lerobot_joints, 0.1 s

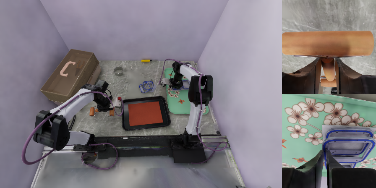R joints 4 124 95 -61 1 -93, 415 -317 41, -1 -2 -100, 99 13 -1, 8. L joints -19 79 53 -58 15 68, 216 218 91, 0 -29 -96, -100 -3 1, 23. Camera -120 9 862, 50 -3 -86, -2 -100 2
{"right_j1.pos": 4.1, "right_j2.pos": 124.2, "right_j3.pos": 95.2, "right_j4.pos": -61.3, "right_j5.pos": 1.1, "right_j6.pos": -93.2, "right_grip.pos": 9, "left_j1.pos": -19.2, "left_j2.pos": 79.0, "left_j3.pos": 52.9, "left_j4.pos": -58.2, "left_j5.pos": 15.5, "left_j6.pos": 68.1, "left_grip.pos": 25}

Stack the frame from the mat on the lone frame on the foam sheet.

{"right_j1.pos": 4.3, "right_j2.pos": 124.4, "right_j3.pos": 95.0, "right_j4.pos": -60.8, "right_j5.pos": 1.3, "right_j6.pos": -93.3, "right_grip.pos": 0, "left_j1.pos": -19.2, "left_j2.pos": 79.0, "left_j3.pos": 52.9, "left_j4.pos": -58.2, "left_j5.pos": 15.5, "left_j6.pos": 68.1, "left_grip.pos": 0}
